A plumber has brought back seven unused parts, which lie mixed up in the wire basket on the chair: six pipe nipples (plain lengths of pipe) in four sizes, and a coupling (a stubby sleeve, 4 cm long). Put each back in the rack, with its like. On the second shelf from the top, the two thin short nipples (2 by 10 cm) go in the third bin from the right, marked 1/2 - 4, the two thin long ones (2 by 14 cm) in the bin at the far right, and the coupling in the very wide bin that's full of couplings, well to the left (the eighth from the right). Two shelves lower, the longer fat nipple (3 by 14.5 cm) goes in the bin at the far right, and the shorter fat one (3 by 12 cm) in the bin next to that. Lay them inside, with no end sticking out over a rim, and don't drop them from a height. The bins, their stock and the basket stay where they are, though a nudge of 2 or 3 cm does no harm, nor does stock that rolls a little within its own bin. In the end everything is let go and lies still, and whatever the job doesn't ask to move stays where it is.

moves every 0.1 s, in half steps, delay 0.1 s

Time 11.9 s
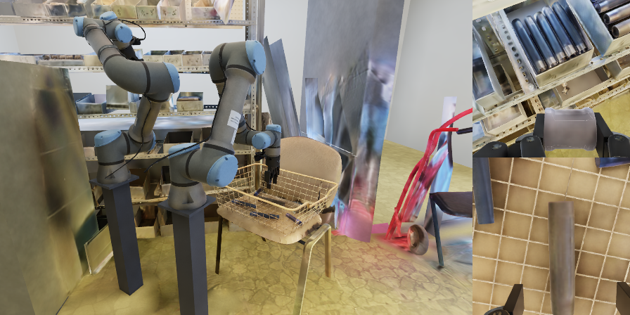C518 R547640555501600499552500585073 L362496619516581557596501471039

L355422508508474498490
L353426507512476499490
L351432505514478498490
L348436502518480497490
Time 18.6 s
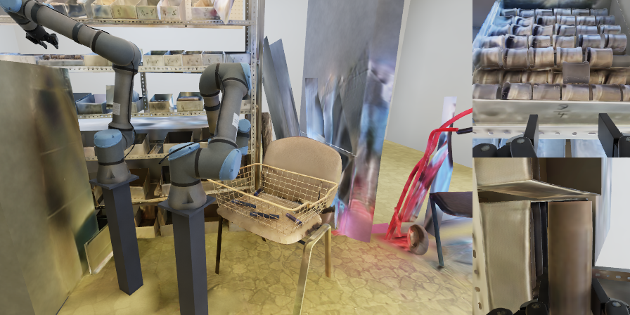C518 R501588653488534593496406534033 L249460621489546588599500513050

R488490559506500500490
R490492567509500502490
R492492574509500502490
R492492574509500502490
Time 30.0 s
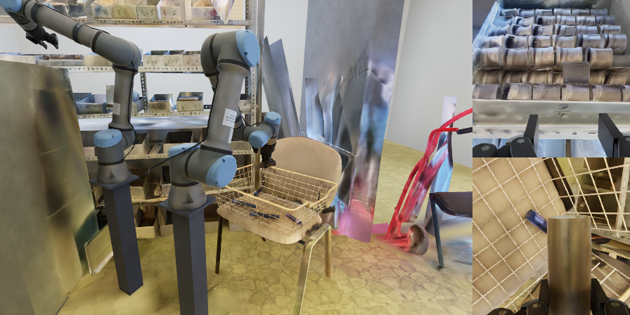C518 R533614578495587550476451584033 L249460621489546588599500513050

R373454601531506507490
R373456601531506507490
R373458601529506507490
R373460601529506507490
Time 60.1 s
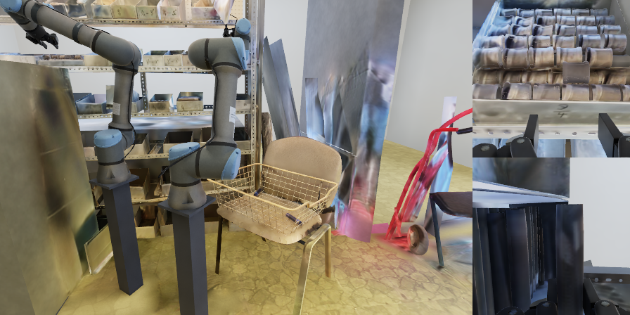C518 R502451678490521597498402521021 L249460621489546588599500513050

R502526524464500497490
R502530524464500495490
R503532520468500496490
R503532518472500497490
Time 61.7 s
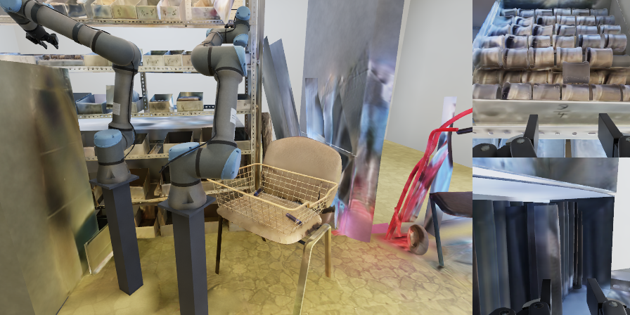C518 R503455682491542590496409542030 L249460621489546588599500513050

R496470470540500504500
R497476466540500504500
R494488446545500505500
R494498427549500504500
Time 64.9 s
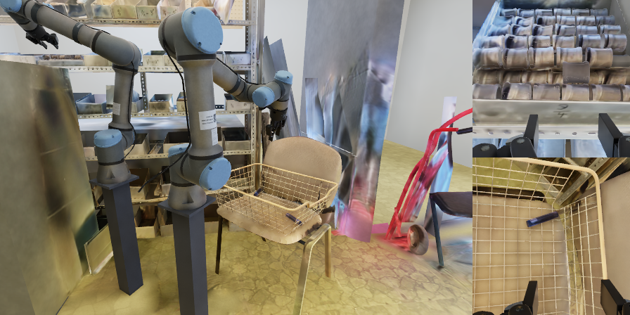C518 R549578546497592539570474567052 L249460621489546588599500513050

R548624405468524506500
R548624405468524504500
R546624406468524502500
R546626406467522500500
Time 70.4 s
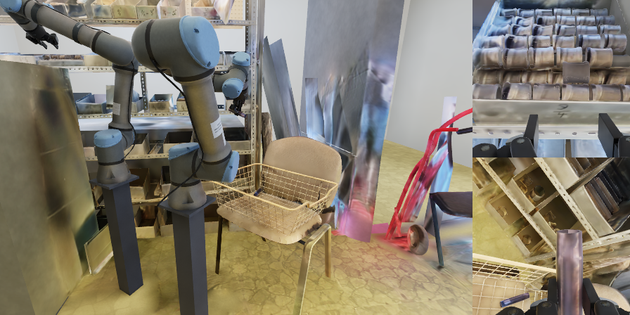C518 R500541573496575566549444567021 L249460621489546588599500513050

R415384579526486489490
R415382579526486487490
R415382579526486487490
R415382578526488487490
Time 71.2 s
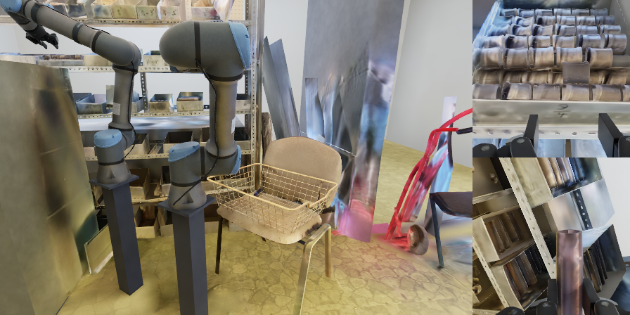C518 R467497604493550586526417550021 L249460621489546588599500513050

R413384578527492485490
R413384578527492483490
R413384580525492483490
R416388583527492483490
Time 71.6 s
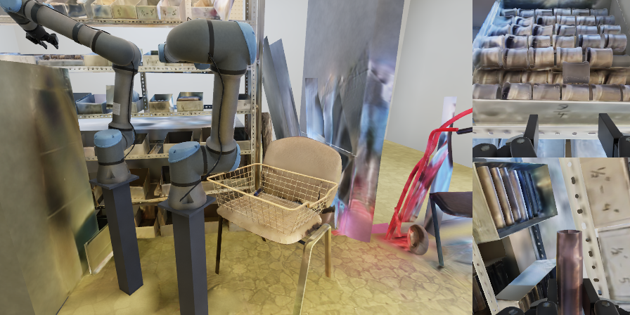C518 R451476618493535593514408536021 L249460621489546588599500513050

R417390587527494483490
R428406599527494483490
R436416607527496483490
R462452592521496486490
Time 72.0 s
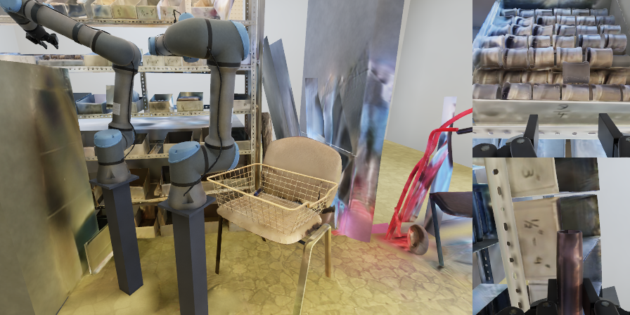C518 R439459633492522597504403522021 L249460621489546588599500513050

R479476571514498490490
R497496536505498497490
R500498515
hold
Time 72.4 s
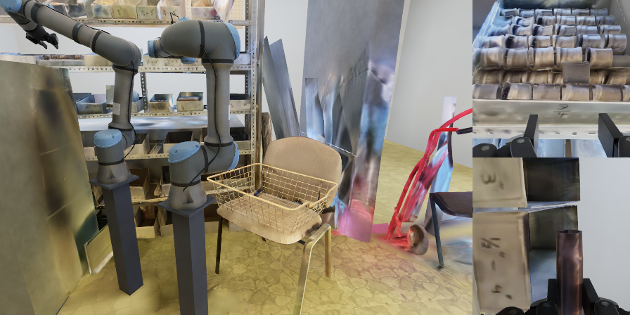C518 R435455645491515599499401515021 L249460621489546588599500513050

hold
hold
R500488516504500501490
R500478533508500500490
R498470556511500501490
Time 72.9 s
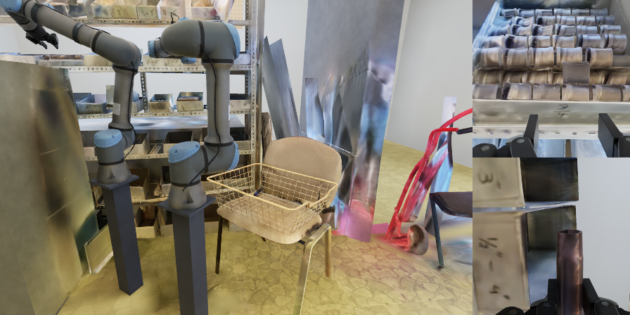C518 R435454646491513599499401513021 L249460621489546588599500513050

R497468563510500499490
R496472571508500500490
R496474571508500500490
R494484574
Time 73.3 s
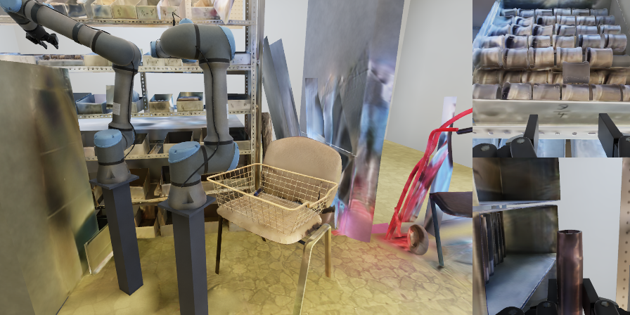C518 R434448659491506599499400506021 L249460621489546588599500513050

R495488576
R493498576
R491504577
R490516575496500499490
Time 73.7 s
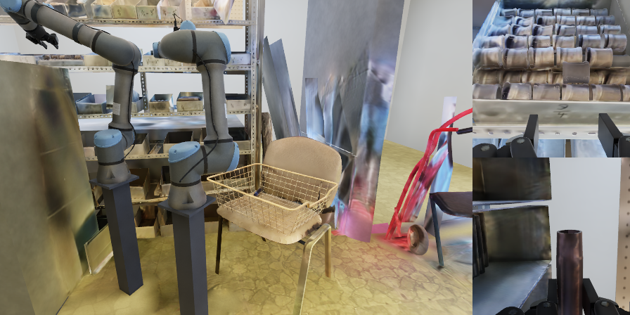C518 R433446671491505599500400505021 L249460621489546588599500513050

R490522573494500500490
R491534568487500499490
R492542564485500500490
R492554556479500497490
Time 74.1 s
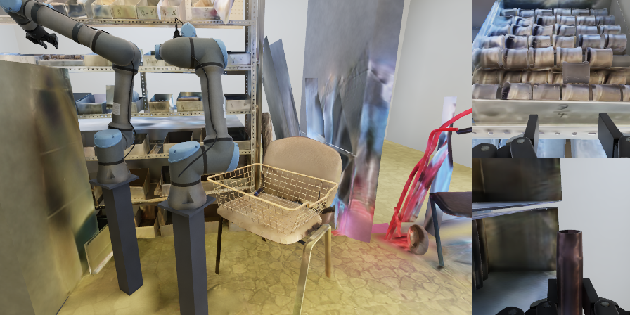C518 R431451684491510599499401510021 L249460621489546588599500513050

R492560550477500498490
R493564537470500497490
R497566528467500498490
R497558513466500496490
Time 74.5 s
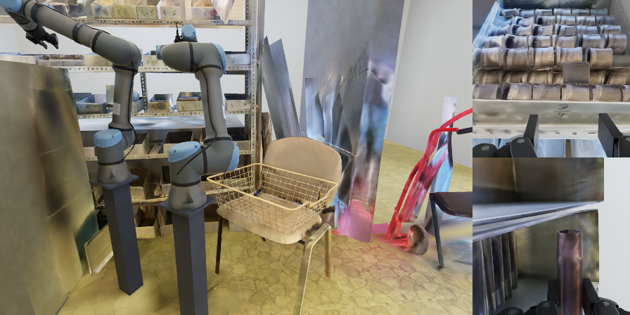C518 R430462692492526596498403526021 L249460621489546588599500513050

R500550506468500496490
R498536500472500497490
R500528498477500498490
R499522496479500499490
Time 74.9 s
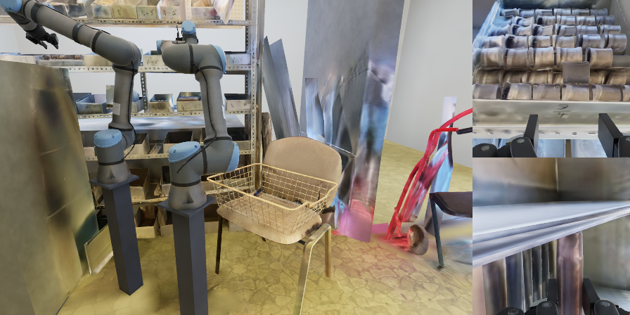C518 R430470693492545589496411544021 L249460621489546588599500513050

R501522498481500499490
R500512500487502499514
R500502502496502499509
R500496502500500500509
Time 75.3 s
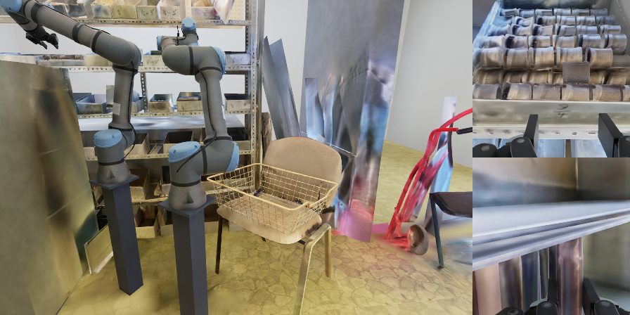C518 R430473693493553584495415553024 L249460621489546588599500513050

R498496499
hold
hold
hold
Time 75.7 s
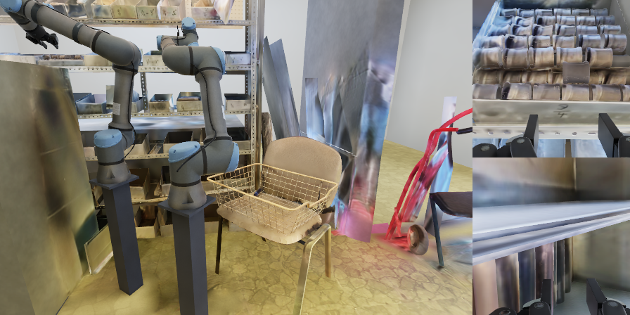C518 R430472693493553584495415553030 L249460621489546588599500513050

hold
R499488502511500501500
R499478504519500501500
R500464506532500502500
R497456505538500503500
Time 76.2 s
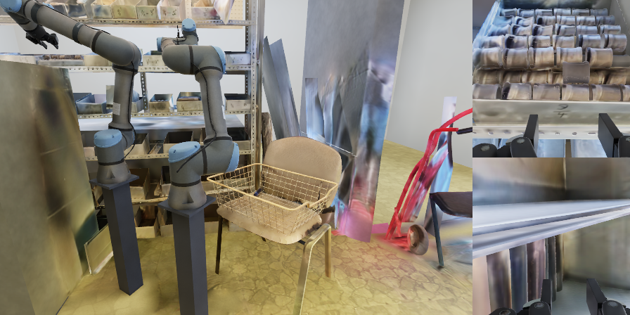C518 R430470693493547588496411546030 L249460621489546588599500513050

R499442494542500504500
R500434485540500504500
R504428466536500503500
R505430455532500502500
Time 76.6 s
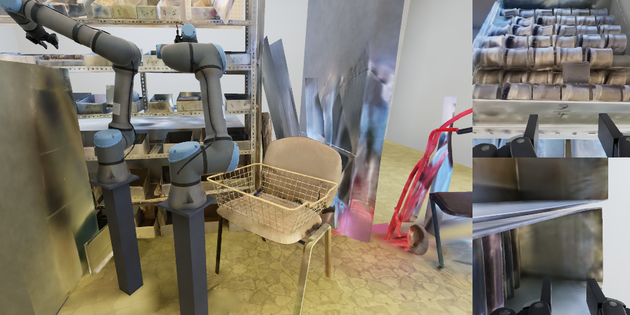C518 R431459692492523597498403523030 L249460621489546588599500513050

R508436434525500502500
R509444423521500501500
R512462400513500501500
R512474385508500500500
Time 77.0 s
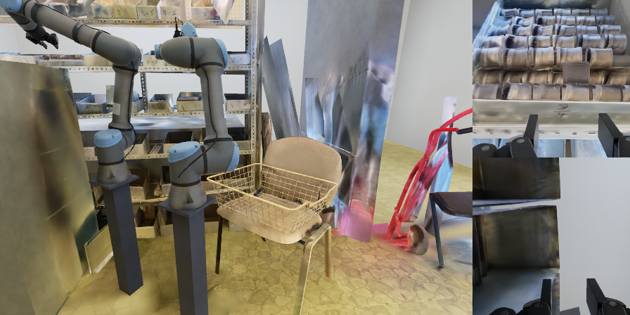C518 R432448680492507599499400507030 L249460621489546588599500513050

R511498373500500500500
R509512374496500501500
R506536377487498499500
R502546380483498498500
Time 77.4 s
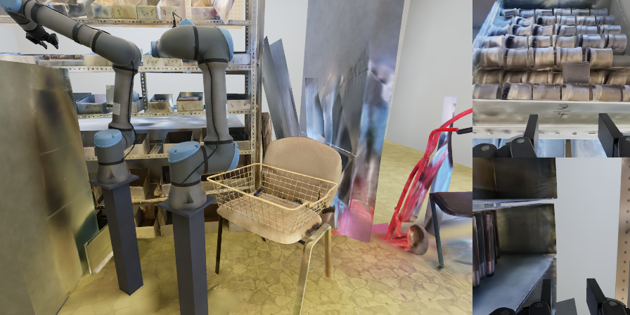C518 R435448658492508599499400508030 L249460621489546588599500513050

R512554377477498489500
R522554375473496482500
R548586399469494477500
R562612428469492475500
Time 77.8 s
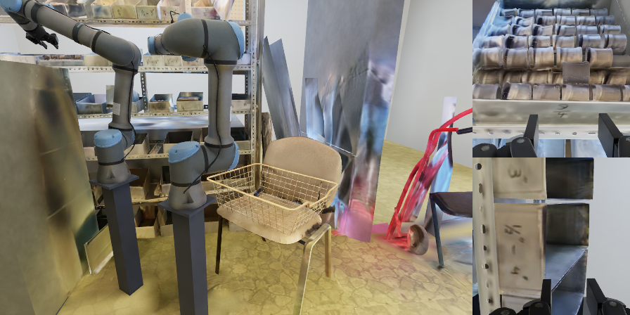C518 R439460633491526596489404525030 L249460621489546588599500513050

R577638455469490475505
R578636459471490476505
R580638465472488478506
R580638465472488478500
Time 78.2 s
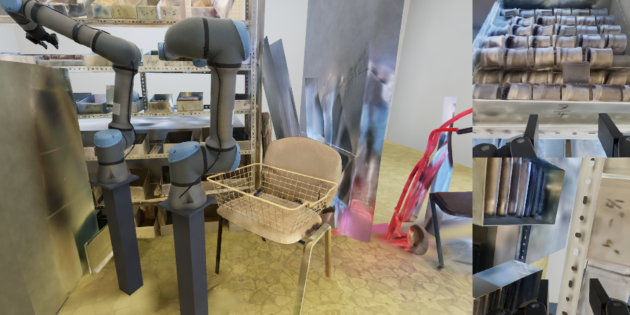C518 R453485625491545589473413541035 L249460621489546588599500513050

R580640467470486481500
R580640467470486481500
R580638467470486481500
R578640468472484480500
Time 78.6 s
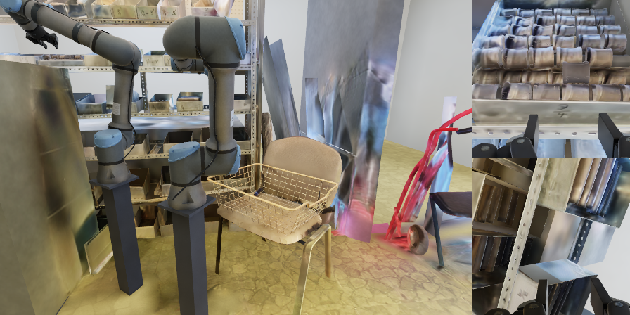C518 R466507619490560580461424552036 L249460621489546588599500513050

R578640468471484483505
R578642468471482483505
R580640467471482485507
R580642465471480485500
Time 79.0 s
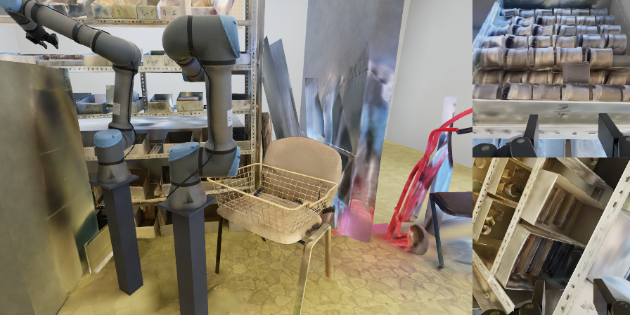C518 R480533613490574566447440559041 L249460621489546588599500513050

R580640465472480487500
R578640466472480487500
R580640467472480487500
R578640468470478489500
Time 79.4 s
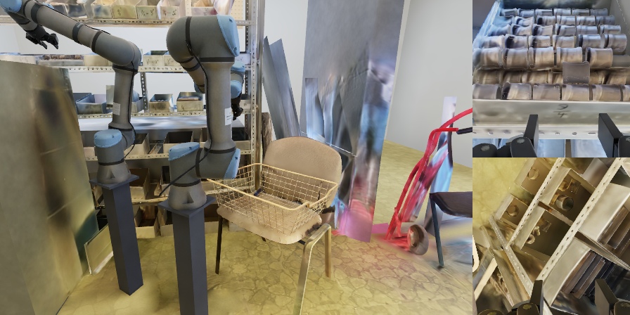C518 R497561606490587549433458561043 L249460621489546588599500513050

R580640465470478489500
R580638465471478491500
R580638467471476491506
R582638467471476493506
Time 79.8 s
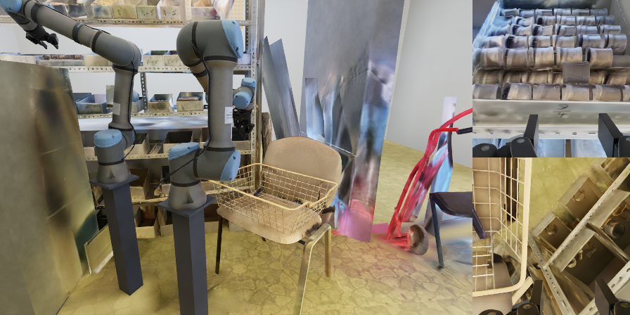C518 R511587600490595530422474557043 L249460621489546588599500513050

R578638468472476495508
R578640466472478497500
R573644469472478497500
R569646470475478498500
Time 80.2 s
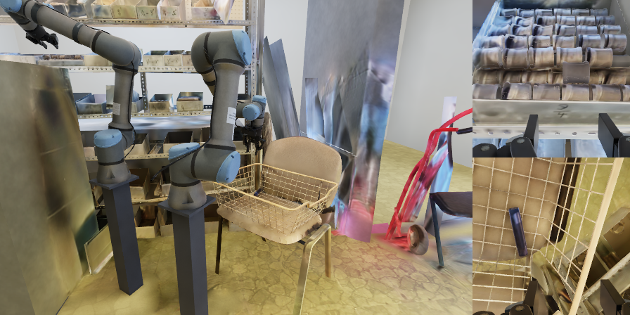C518 R524609594490599513414484549051 L249460621489546588599500513050

R553644474479482499500
R542642477484486500500
R520610489491492498500
R507582496496496499500
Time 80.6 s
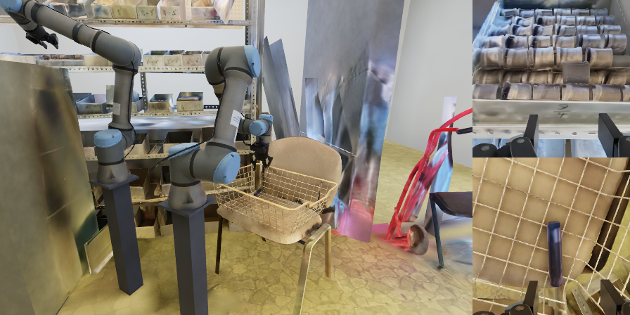C518 R534637589490599499409491541051 L249460621489546588599500513050

R498538500
R498520499
hold
hold
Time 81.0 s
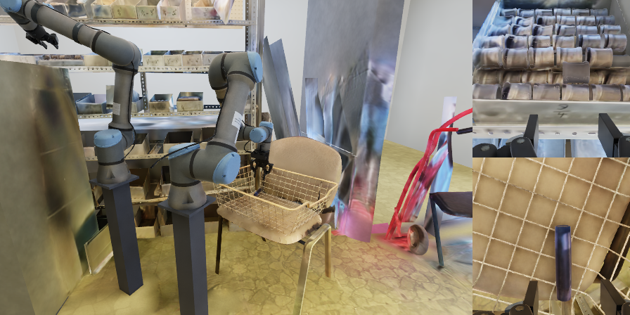C518 R534642589490599499409491540051 L249460621489546588599500513050

R496520501
R494538500
R491572498498500500489
R489592499498500500489
R489588499498498500486
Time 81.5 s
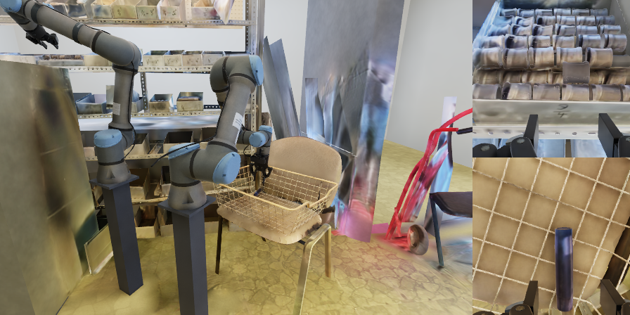C518 R533650589490599498409491540046 L249460621489546588599500513050

R492570502
R494550501
R496546501
R498526500500500500463
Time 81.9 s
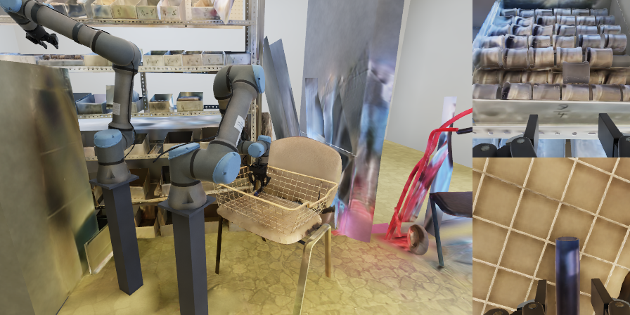C518 R531663589490599498409491540037 L249460621489546588599500513050

R498512500500500500463
R500500502500500500463
R500500500500500500478
R500500500500500500478
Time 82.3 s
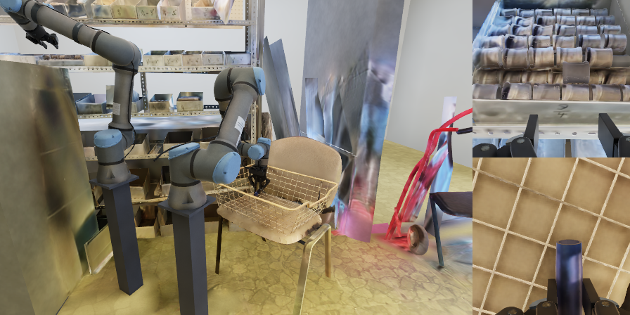C518 R531665589490599498409491540022 L249460621489546588599500513050

R500500500500500500478
R500478502
R502456501
R505408503504504499490
R506376500506506500490
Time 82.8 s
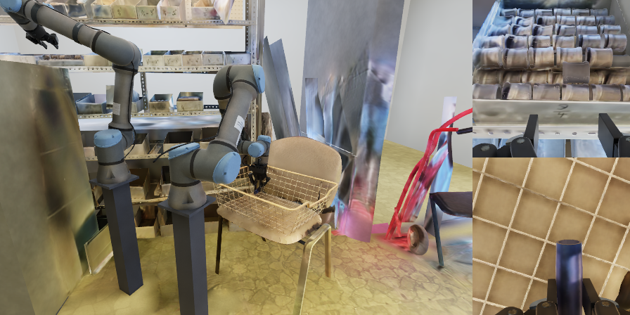C518 R531658589490599498409491540022 L249460621489546588599500513050

R496348507515514500490
R483346513521518501490
R458348521527522501490
R441352527528522503490
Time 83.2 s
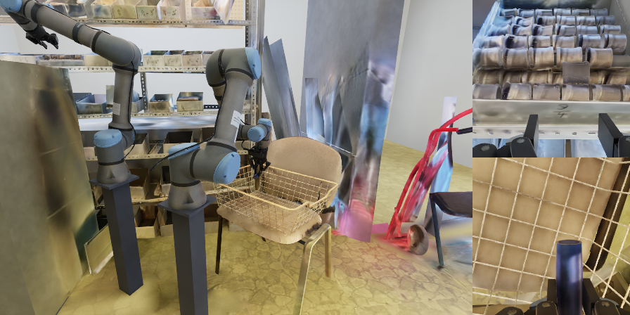C518 R530634591490599508413487547022 L249460621489546588599500513050

R427356531528522505490
R426358533526522506490
R424358534526522506490
R424360534526522506490
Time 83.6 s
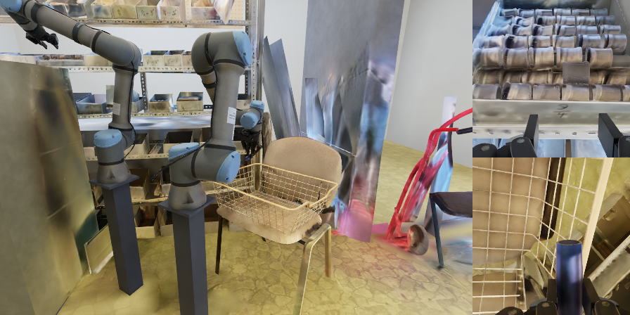C518 R517607596489596527420476555022 L249460621489546588599500513050

R422360532527522508490
R422360534527520510490
R422358534525520510490
R422360534525520510490
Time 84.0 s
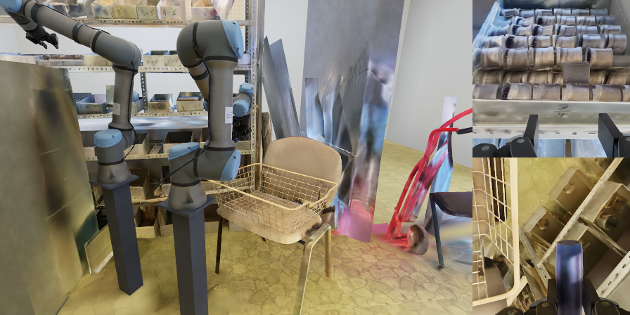C518 R503582602490589544430462560022 L249460621489546588599500513050

R422360532526520512490
R424360532528518512490
R424358532528518513490
R424358534526518514490
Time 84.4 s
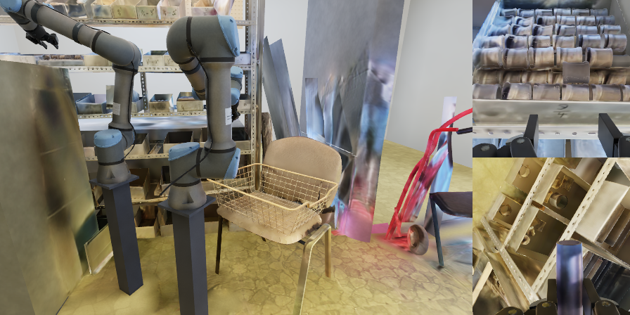C518 R489556608490580559441447561022 L249460621489546588599500513050

R422356534527518516490
R422356534527516516490
R422358532527516516490
R422358534527514516490
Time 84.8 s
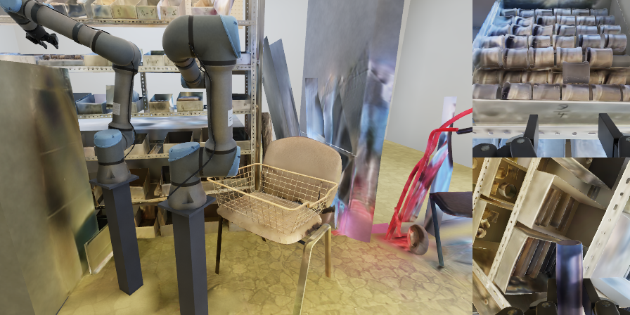C518 R473527615490566574455431556022 L249460621489546588599500513050

R422358532527514516490
R424356532527514518490
R424356532526512520490
R424358532526512520490
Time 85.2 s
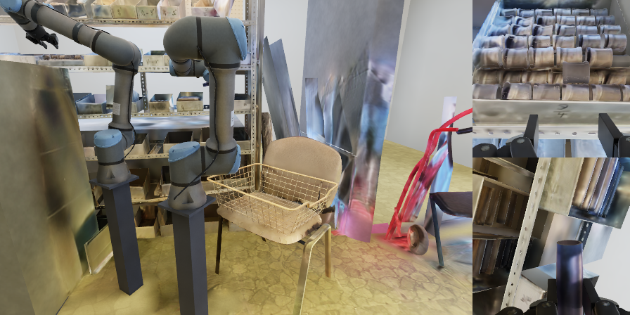C518 R461505621491554584466419548022 L249460621489546588599500513050

R422358532526510520490
R422360532528510520490
R423360538528510522490
R422362543528510522490
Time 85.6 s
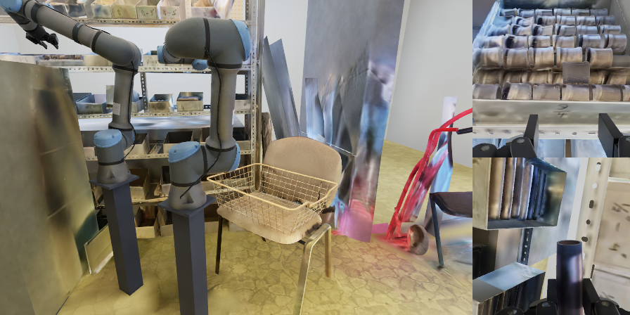C518 R447479627491537592480409535022 L249460621489546588599500513050

R429376561529508524490
R437390576529506524490
R462436578521504517490
R479468565516504513490
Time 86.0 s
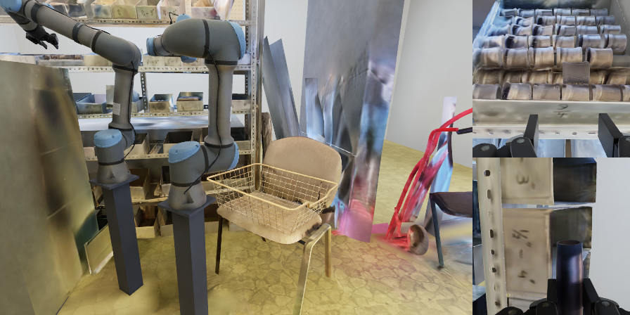C518 R435457638491519598495402519022 L249460621489546588599500513050

R495496536505502505490
R500498515
hold
hold
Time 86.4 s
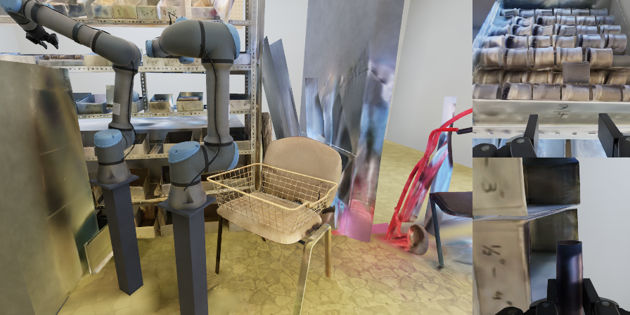C518 R433455644492515599499401515022 L249460621489546588599500513050

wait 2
R499492519504500501490
R497486536508500500490
R494478559511500501490
R496478565510500499490
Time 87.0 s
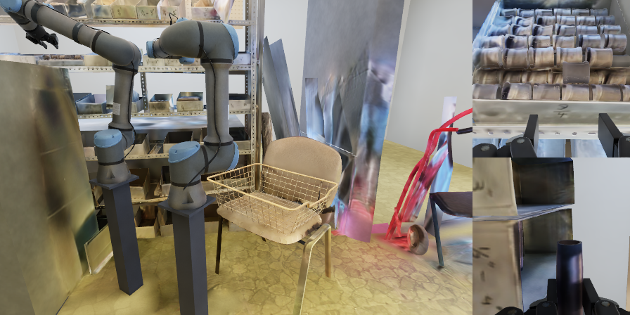C518 R432453650492511599499401511022 L249460621489546588599500513050

R494476572509500502490
R494480572508500500490
R494482574506500500490
R494484574506500499490
